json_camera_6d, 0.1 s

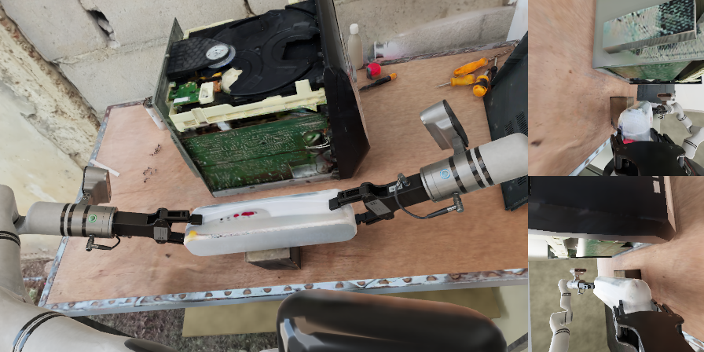R 143 61 638, -76 34 56, 65 48 59, 60. L -132 99 692, 98 10 19, 21 -61 -77, 62. Camera 689, -24 -56 -79
{"right": {"position": [0.143, 0.061, 0.638], "rotation": [0.063, -0.811, 0.582, 0.648, 0.477, 0.594], "gripper": 0.060}, "left": {"position": [-0.132, 0.099, 0.692], "rotation": [-0.035, -0.789, 0.613, 0.215, -0.605, -0.767], "gripper": 0.062}}

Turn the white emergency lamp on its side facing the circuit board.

{"right": {"position": [0.136, 0.063, 0.635], "rotation": [0.059, -0.806, 0.589, 0.638, 0.484, 0.599], "gripper": 0.050}, "left": {"position": [-0.128, 0.097, 0.689], "rotation": [-0.023, -0.792, 0.610, 0.201, -0.601, -0.774], "gripper": 0.051}}
